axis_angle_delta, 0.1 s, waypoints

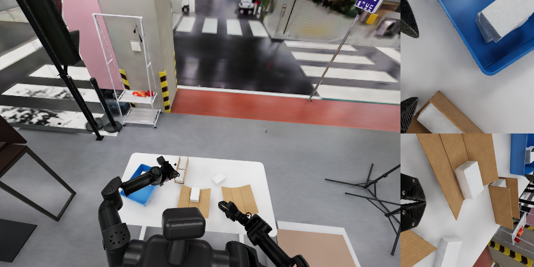R 400 -197 94, 59 56 -58, 78 -59 21, 0. L 515 191 103, 13 12 -99, 67 -74 0, 86. Camera -95 -68 1330, 68 5 -73, 10 -99 3

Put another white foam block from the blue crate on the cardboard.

right position: 0.0 0.0 0.0; rotation: -0.51 -0.34 0.79 0.6
left position: 1.8 7.2 1.2; rotation: 0.00 0.00 1.00 14.6; gripper: 8.6
